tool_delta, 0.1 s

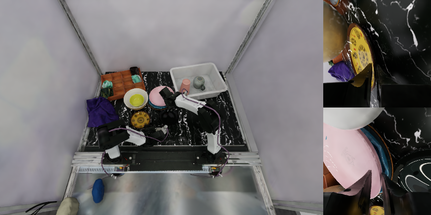R 48 891 566, 12 82 56, 40 48 -78, 16. L -111 948 401, -3 52 85, 30 82 -49, 4. Camera 971, 0 86 51, 100 0 0

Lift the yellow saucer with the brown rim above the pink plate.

R492523515493501493499 L496501502500499499496
